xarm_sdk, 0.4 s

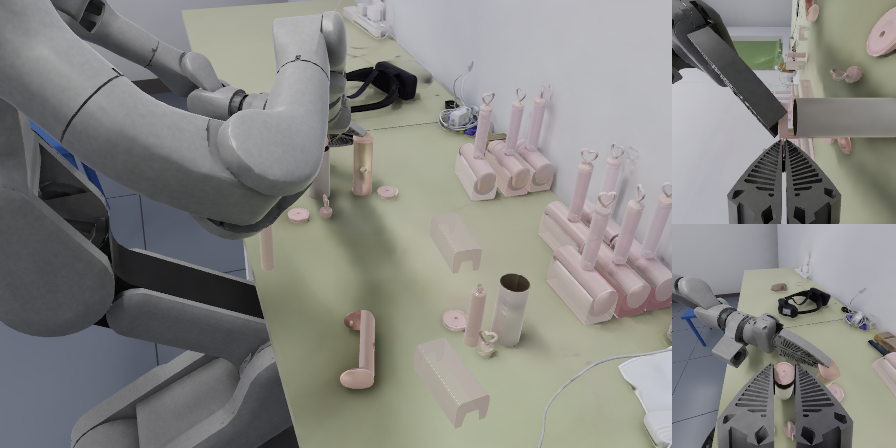R 466 199 127, 20 70 -69, 96 -27 0, 36. L 545 204 112, 71 -70 0, 0 0 -100, 2. Camera 161 -839 677, 26 78 -57, 95 -31 0
right.set_servo_cartesian([465.8, 198.9, 126.6, 179.8, -46.4, 74.5])
right.set_gripper_position(255)
left.set_servo_cartesian([545.1, 203.5, 112.0, -89.9, -0.1, -134.7])
left.set_gripper_position(16)

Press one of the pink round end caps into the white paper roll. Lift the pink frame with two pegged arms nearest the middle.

right.set_servo_cartesian([465.0, 196.1, 116.0, 180.2, -46.0, 74.1])
right.set_gripper_position(131)
left.set_servo_cartesian([544.9, 203.8, 112.0, -89.9, -0.2, -134.7])
left.set_gripper_position(0)
